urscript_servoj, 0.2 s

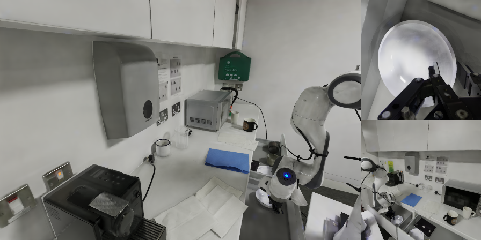R joints -11 17 5 -158 -101 154 54, 313 -69 -159, 11 -44 -89, -62 67 -41, 30. Camera 223 785 601, 61 -71 -36, -76 -65 -1
servoj([-0.1871, 0.2928, 0.0802, -2.7583, -1.7548, 2.6920, 0.9406])
rq_move(167)

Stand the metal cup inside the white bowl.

servoj([-0.1726, 0.1768, 0.0980, -2.8239, -1.6006, 2.7028, 0.8174])
rq_move(165)
